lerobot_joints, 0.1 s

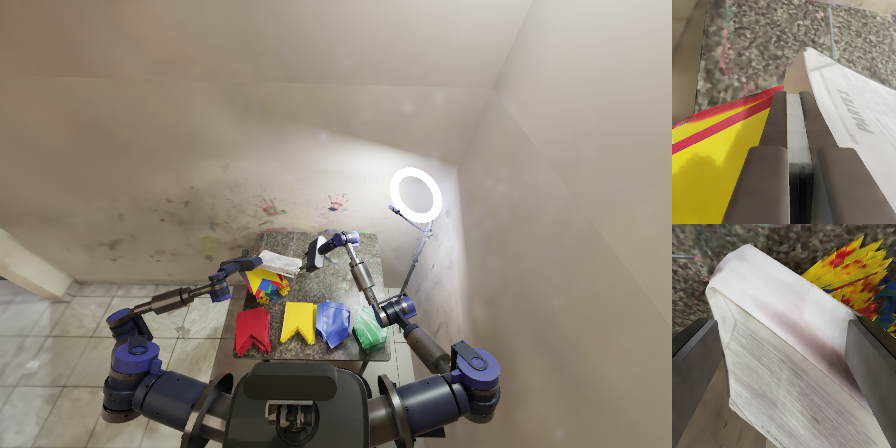R joints 152 -98 -92 -44 28 83 120, 604 84 182, 12 57 -82, -99 9 -8, 51. L joints 49 44 -31 -109 -18 65 -80, 619 316 202, 71 -20 -68, -5 -97 23, 0. Camera -96 -66 1356, 63 -1 -78, 1 -100 2
{"right_j1.pos": 151.6, "right_j2.pos": -98.3, "right_j3.pos": -92.4, "right_j4.pos": -43.8, "right_j5.pos": 28.3, "right_j6.pos": 83.1, "right_j7.pos": 119.6, "right_grip.pos": 56, "left_j1.pos": 49.4, "left_j2.pos": 43.9, "left_j3.pos": -31.2, "left_j4.pos": -109.2, "left_j5.pos": -17.5, "left_j6.pos": 64.6, "left_j7.pos": -80.1, "left_grip.pos": 0}

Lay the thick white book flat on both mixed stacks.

{"right_j1.pos": 152.2, "right_j2.pos": -99.1, "right_j3.pos": -92.1, "right_j4.pos": -42.4, "right_j5.pos": 28.2, "right_j6.pos": 82.1, "right_j7.pos": 120.4, "right_grip.pos": 55, "left_j1.pos": 51.0, "left_j2.pos": 44.5, "left_j3.pos": -33.8, "left_j4.pos": -109.2, "left_j5.pos": -17.8, "left_j6.pos": 65.2, "left_j7.pos": -78.9, "left_grip.pos": 0}
